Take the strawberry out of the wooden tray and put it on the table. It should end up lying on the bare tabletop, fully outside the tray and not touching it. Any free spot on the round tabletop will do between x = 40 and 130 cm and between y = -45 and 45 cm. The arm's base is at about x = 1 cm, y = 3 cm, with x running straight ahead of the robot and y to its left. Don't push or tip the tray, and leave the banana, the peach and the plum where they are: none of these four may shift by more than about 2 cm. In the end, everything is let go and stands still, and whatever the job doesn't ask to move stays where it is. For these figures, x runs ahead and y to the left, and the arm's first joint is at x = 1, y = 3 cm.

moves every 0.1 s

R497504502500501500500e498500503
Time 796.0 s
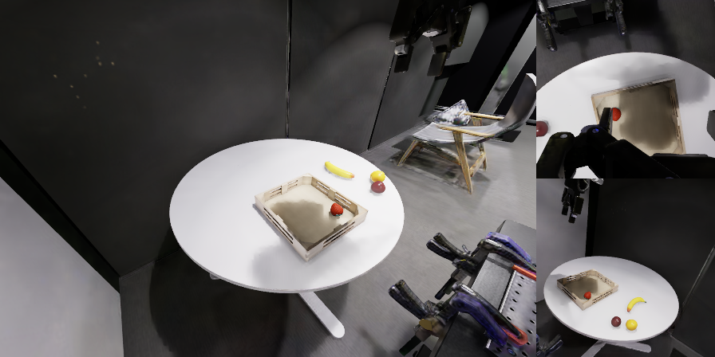C534 R567513347494597478407487466084e639433264

R489517509499504501500e493500512
R478536519499509501500e485501525
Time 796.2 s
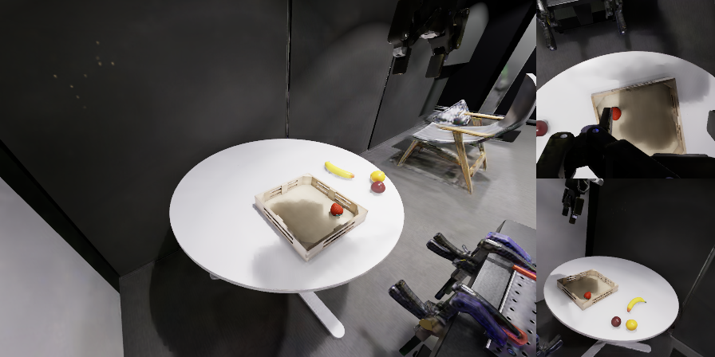C534 R566515349494598479406487468084e638433265

R466560528498514502500e474504540
R458583535497520501500e462508553
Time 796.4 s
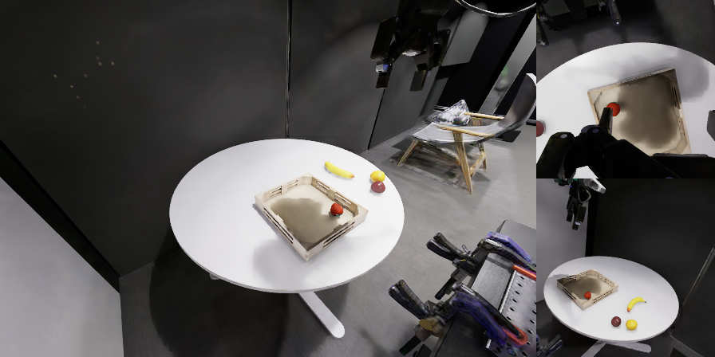C534 R562523353491597479405486474084e635434270

R456604539497524500500e451514561
R460619541498528498500e442522565
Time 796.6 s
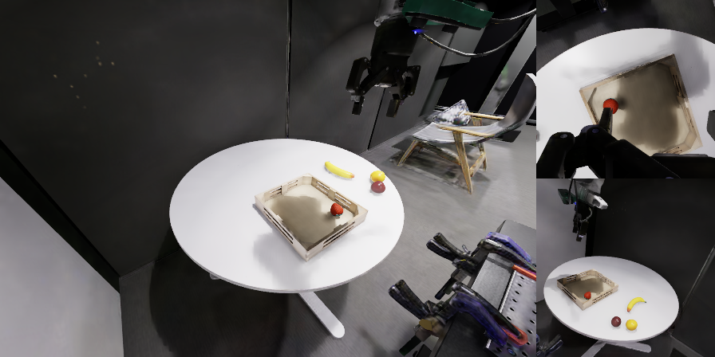C534 R556539358488597480402485485084e629435278

R468630540500531495500e435530564
R480634538502532493500e431538559
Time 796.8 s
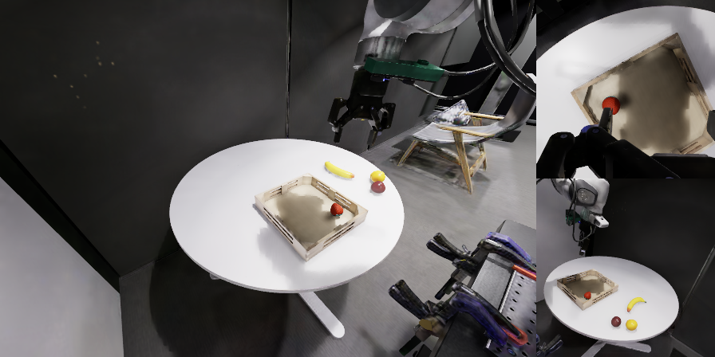C534 R552559364488598482401487500084e620439288

R493632534505532491500e430544551
R506623531508530489500e433548541
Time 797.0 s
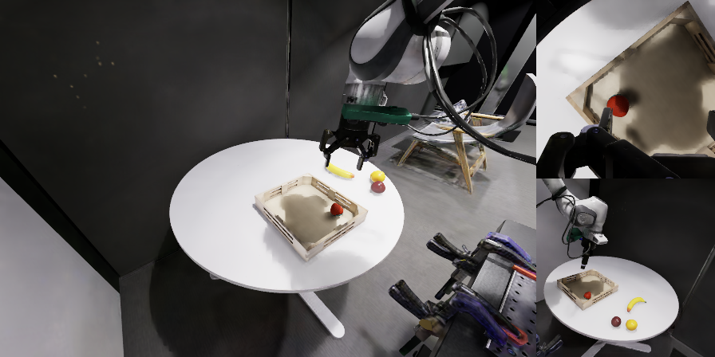C534 R551579368490598486402492516084e610445296

R516609528510527489500e439548532
R521589525511523490500e448545522
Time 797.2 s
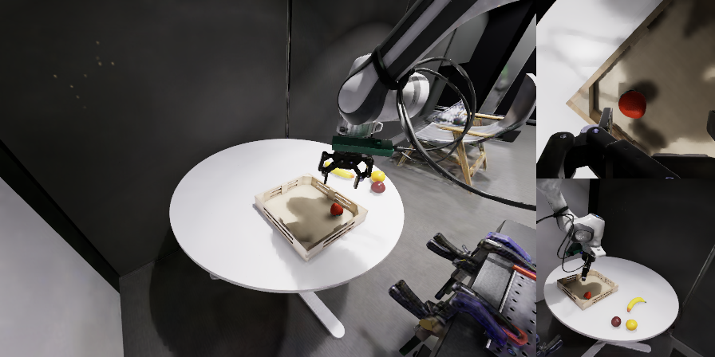C534 R554597372494599492404497528084e601452301

R520567521510518492500e459537514
R515542516508513494500e472526507
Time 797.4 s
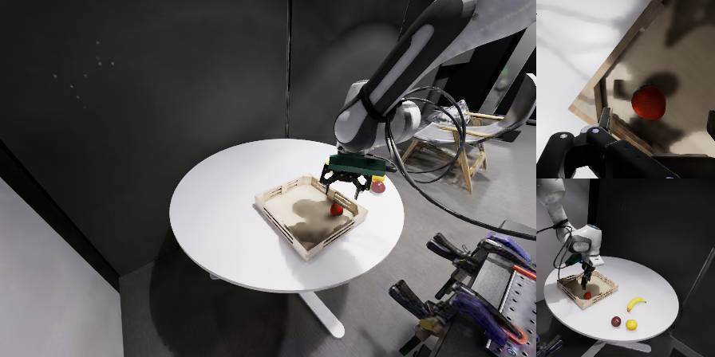C534 R558608374499600496406500535084e595458303

R507520512505508497500e484515502
R500505509503505499500
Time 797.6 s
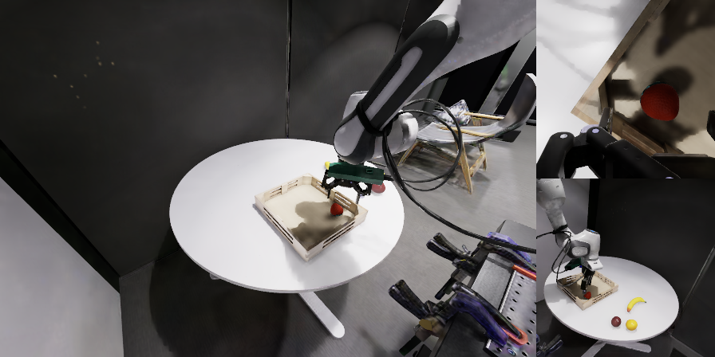C534 R560612375501600499408501538084e593460304

R496498508502504501500
R495496507501503501500
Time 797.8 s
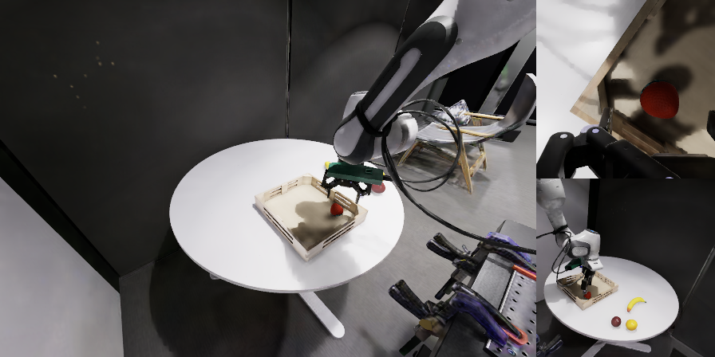C534 R560611375501600499408501539084e593461304

R496497505501503501500
R497498504
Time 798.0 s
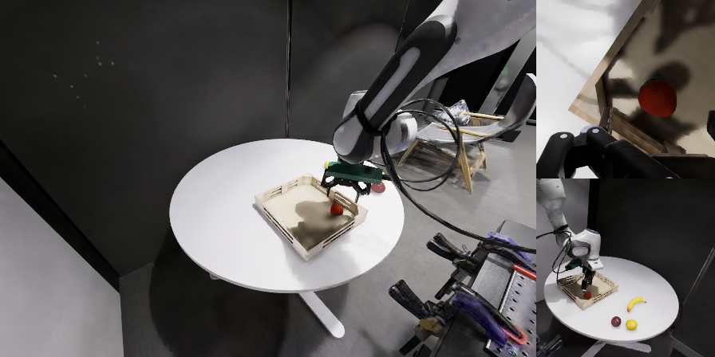C534 R560611376500600500408501540084e593461304

R497499503
R498499502
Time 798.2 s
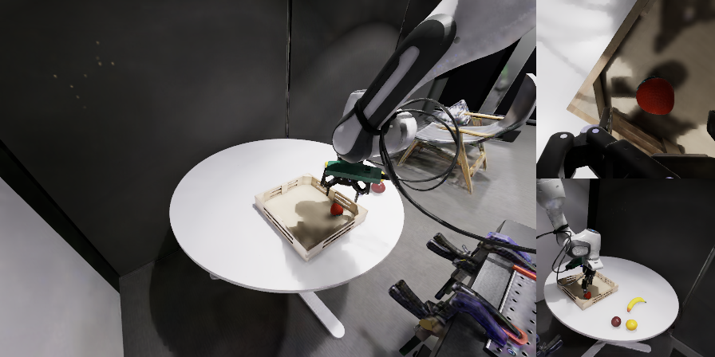C534 R559611376500600500409500541084e592461304

hold
hold
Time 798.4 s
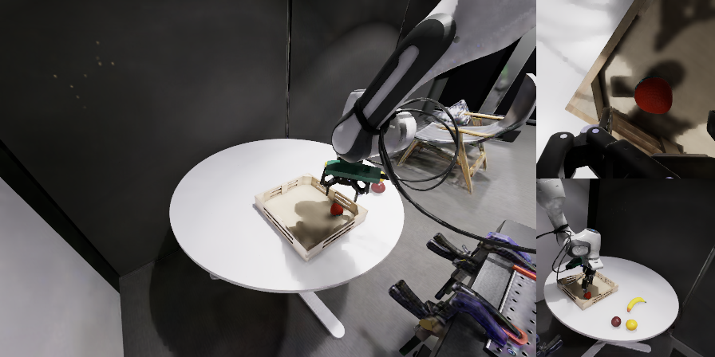C534 R559610376500600500409500541084e592461304

hold
hold
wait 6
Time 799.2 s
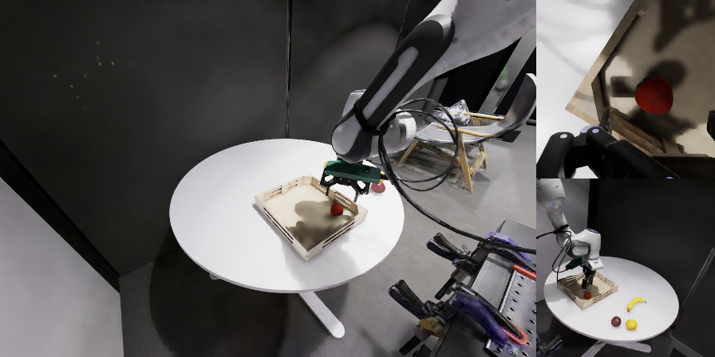C534 R559611376500600500409500541084e592461304

R498508500500500500484
R497517501500500500484
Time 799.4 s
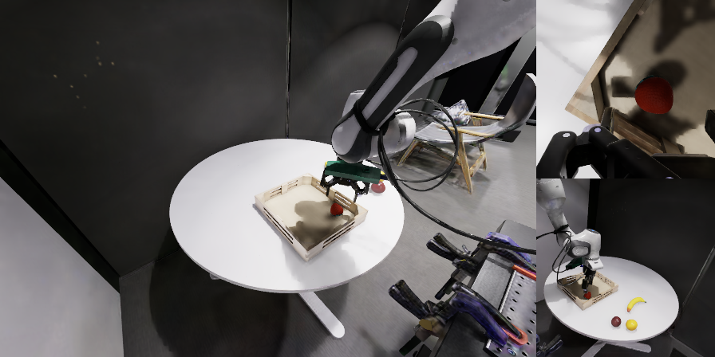C534 R559611376500600500409500541076e592461304

R496530502500499500487
R495540503
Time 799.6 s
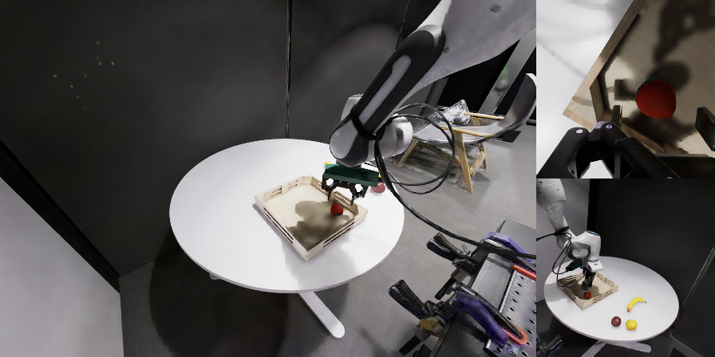C534 R559615376501600500409501542067e590464305

R495542503
R496539504
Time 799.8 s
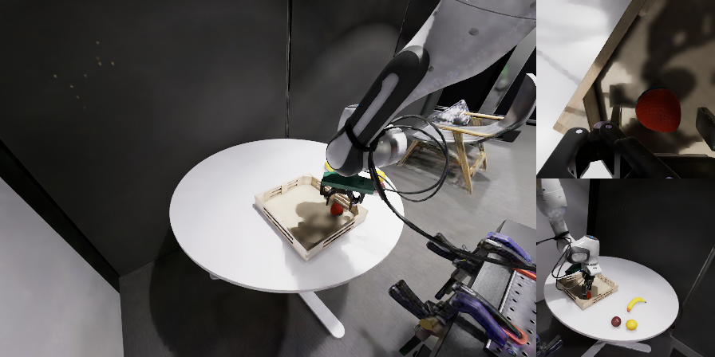C534 R559621376502600500409502542068e588468307

R497530505
R497520506
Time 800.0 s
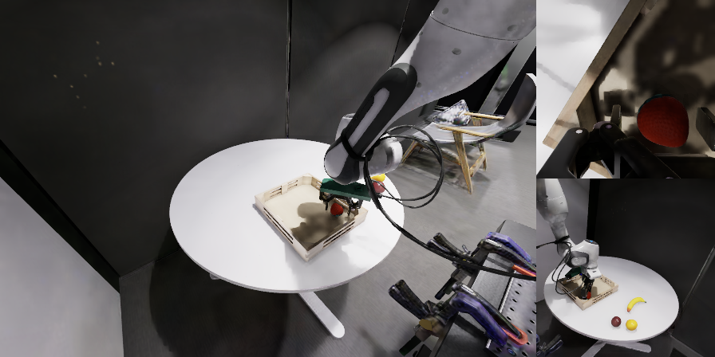C534 R559626376502600500409502542068e586471309

R496510505
R496504504
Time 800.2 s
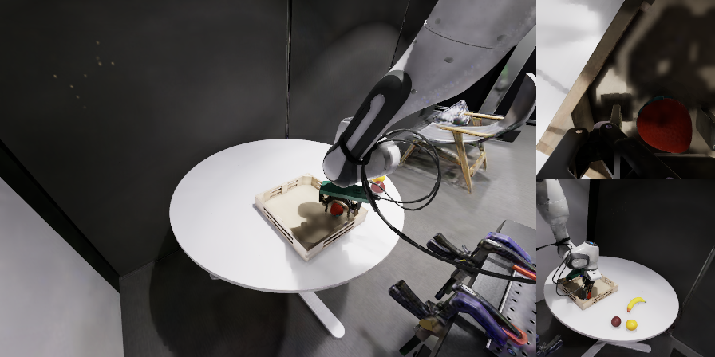C534 R559628376503600500409502542068e586473310

R496500503
R497500502
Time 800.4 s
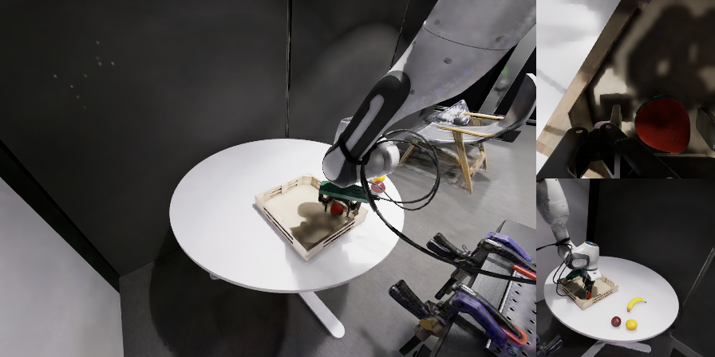C534 R558628377502600500409502542068e586473310

R498500502
hold
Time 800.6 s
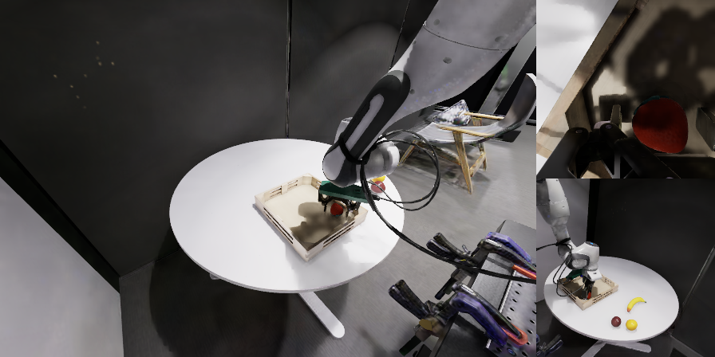C534 R558628377501600500409501541068e586473311

hold
hold
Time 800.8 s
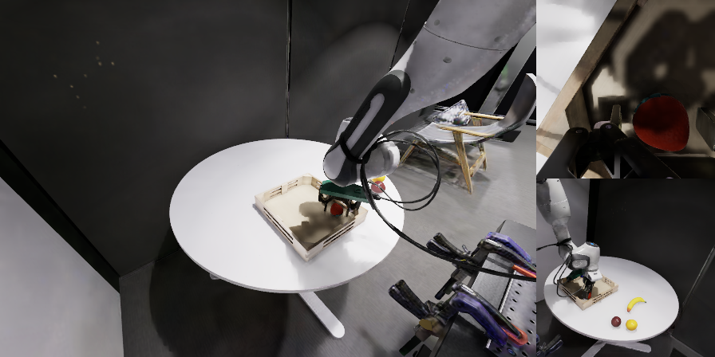C534 R558628377500600500409500541068e587473311

R499498499500500500460
R498498498500500500460
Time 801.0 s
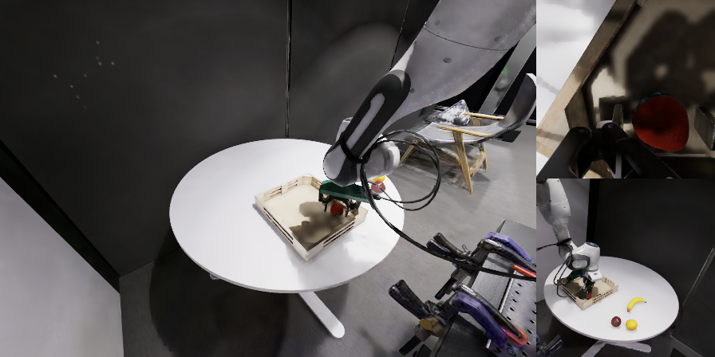C534 R558628377500600500409500541060e587473311

R499498498500500500460
R500498499500501500460
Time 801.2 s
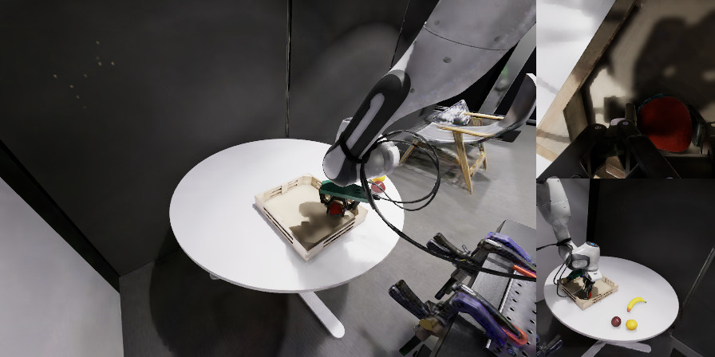C534 R558628377500600500409500540044e587473311

R500498499500501499460
R501499499500501499460
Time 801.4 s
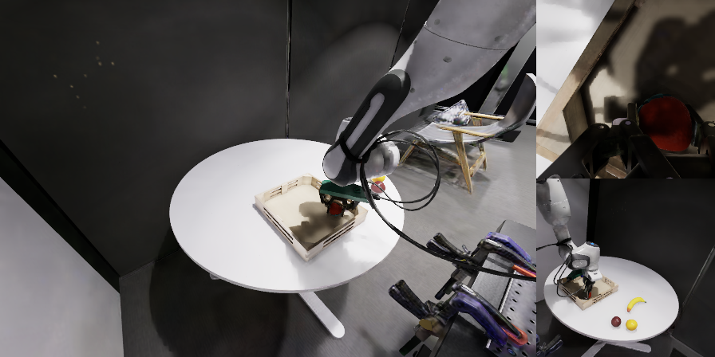C534 R558628377500600500409500541042e587473311

R501499499500500499460
R501499499500500499460
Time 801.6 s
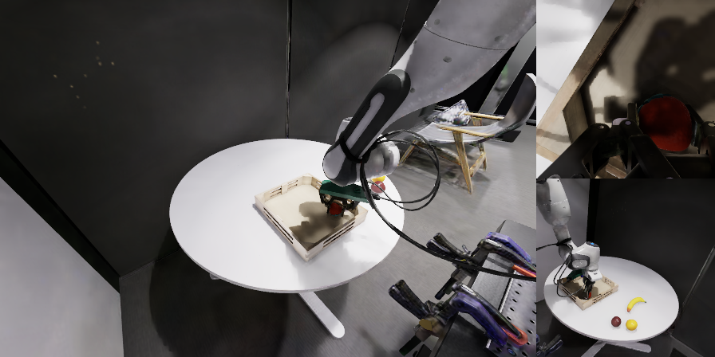C534 R558628377500600500409500540042e587473311

hold
hold
hold
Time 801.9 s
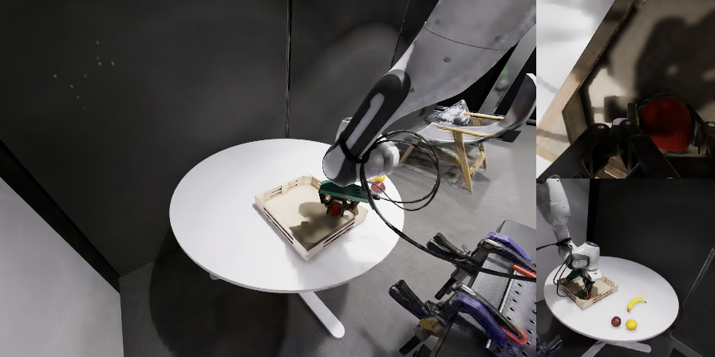C534 R557628377500600500408500540042e587473311

R502499499
R502490499
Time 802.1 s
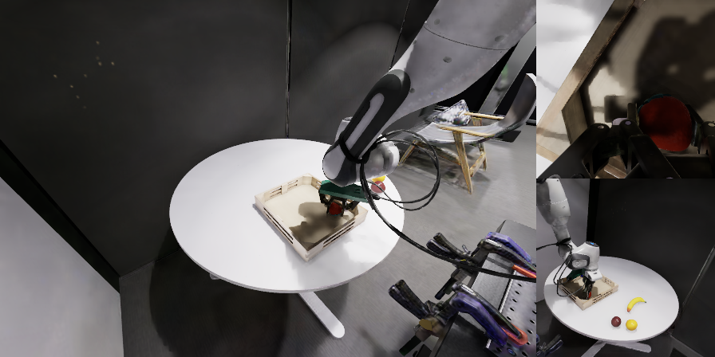C534 R557628378500600501408500540042e586473311

R502480499
R502465498
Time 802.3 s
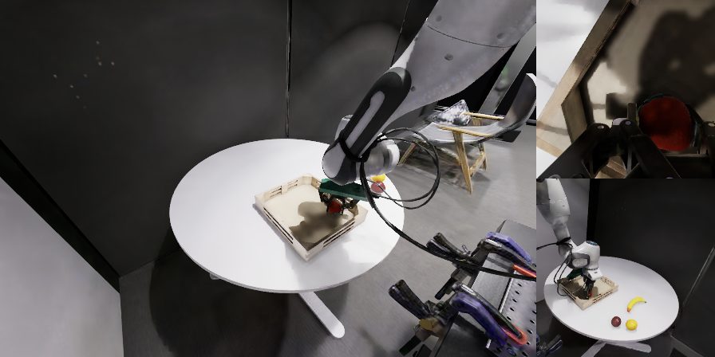C534 R557625378500600501409500541042e587472310

R502452496
R503445494
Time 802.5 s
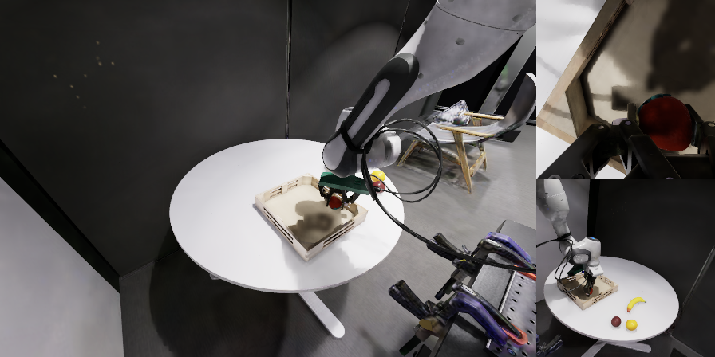C534 R556619379500600502409499541042e588468307

R504444492
R506460491
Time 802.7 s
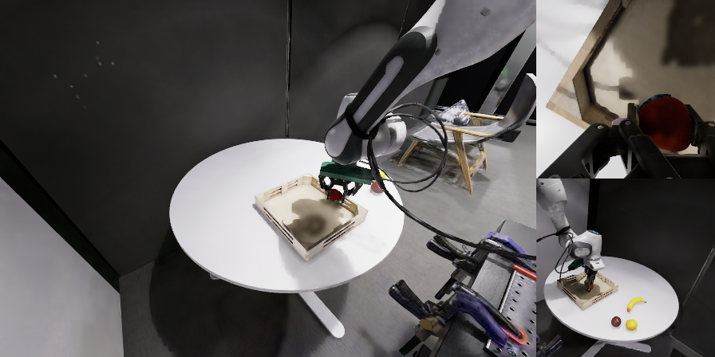C534 R556611379499600501409499541042e590463304

R507477491
R508492492
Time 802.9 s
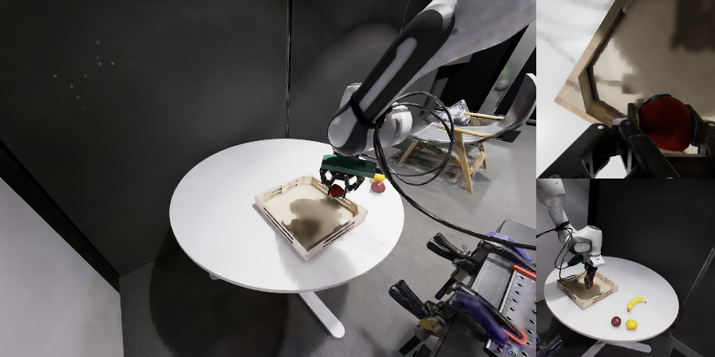C534 R556607379499600501409499541042e592460303

R508500493
R505502496
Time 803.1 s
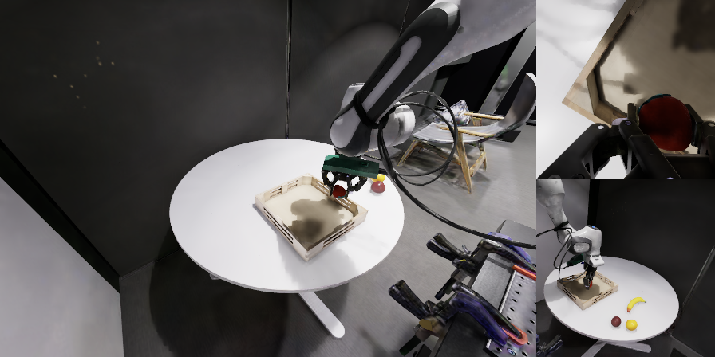C534 R558607377500600500409500541042e592459302

R502500499
hold
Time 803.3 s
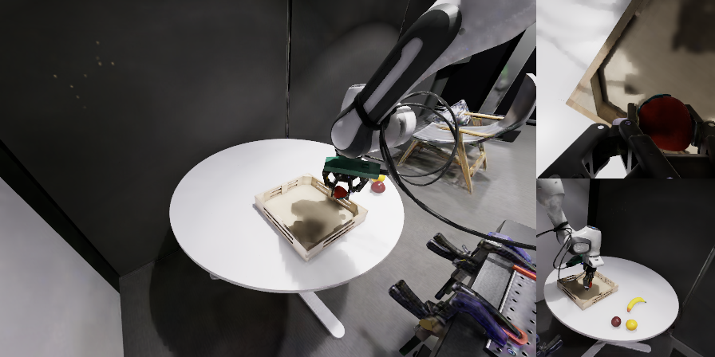C534 R558608377501600500409501541042e592459302

R498498501
R498498501
